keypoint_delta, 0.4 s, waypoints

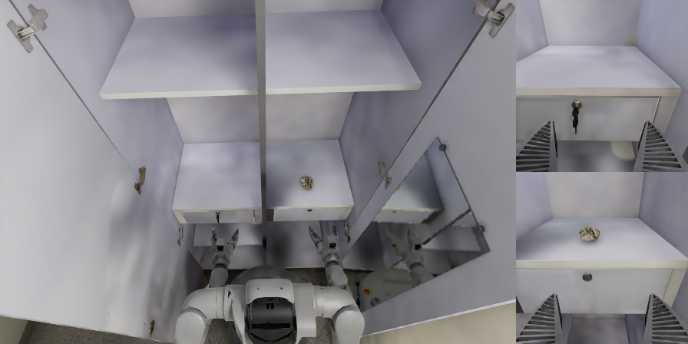R 301 1360 574, -1 41 91, 100 0 2, 119. L -207 1359 565, -1 41 91, 100 0 1, 119. Camera 1375, -2 82 57, 100 3 0

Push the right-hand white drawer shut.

done
